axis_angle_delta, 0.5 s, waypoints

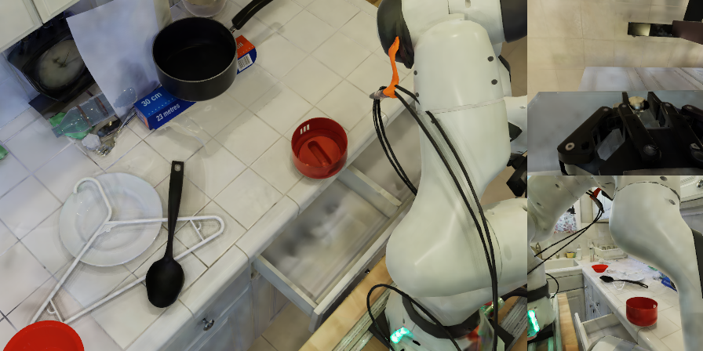R 121 -405 -135, 17 7 -98, -5 100 6, 32. Camera 14 410 1077, 33 -35 -87, -73 -69 0

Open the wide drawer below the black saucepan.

position: 0.3 0.1 0.2; rotation: -0.24 -0.97 -0.10 0.3; gripper: 5.0
